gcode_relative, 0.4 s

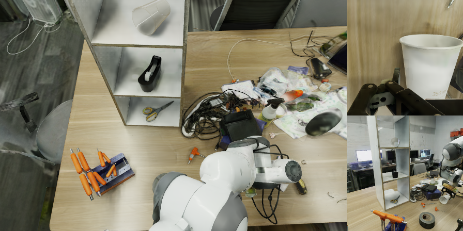R 491 -415 61, 22 13 -97, 96 12 23, 80. Camera 225 -68 1155, 46 1 -89, 1 -100 0

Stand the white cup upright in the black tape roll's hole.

G91 G1 X1.5 Y18.4 Z-13.7 A0.2 B0.2 C-0.1 S80.4
